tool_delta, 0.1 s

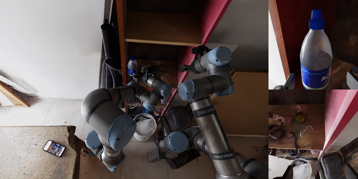R 351 634 530, 2 88 47, 100 0 -4, 88. L 47 769 641, -50 38 78, 84 0 54, 87. Camera 1165, 2 85 53, 100 -2 0

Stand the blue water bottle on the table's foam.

L497497557500500500500
